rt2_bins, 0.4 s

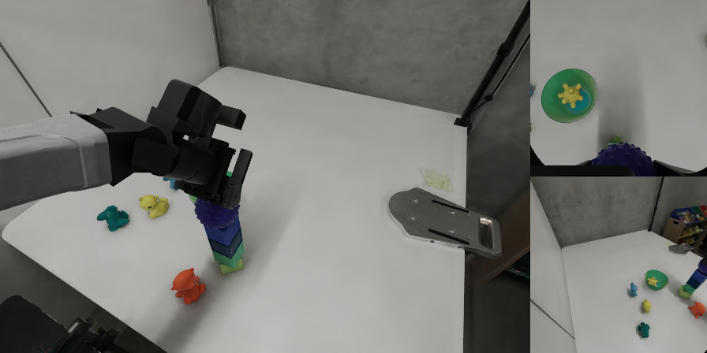R 478 -62 268, 62 1 -78, 1 -100 0, 67. Camera 224 -302 668, 61 33 -72, 45 -89 -3

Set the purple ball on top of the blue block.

0 128 128 129 128 128 128 46
